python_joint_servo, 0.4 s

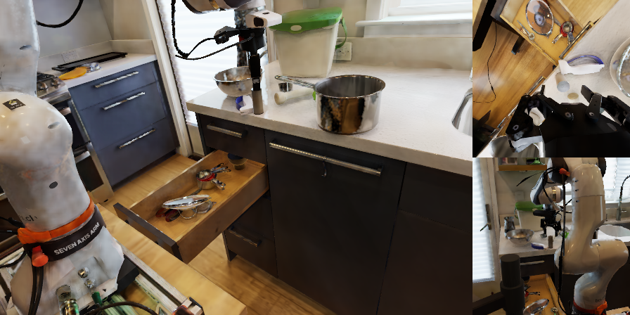R joints 1 15 -2 -108 0 122 50, 612 -2 87, -3 -1 -100, 77 64 -2, 88. Camera -73 -554 366, 61 61 -51, 64 -75 -14
arm.servo_j([0.022, 0.263, -0.027, -1.884, 0.005, 2.134, 0.864])
arm.gripper.move(0.088)

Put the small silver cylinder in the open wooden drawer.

arm.servo_j([0.020, 0.284, -0.025, -1.930, 0.012, 2.223, 0.858])
arm.gripper.move(0.048)
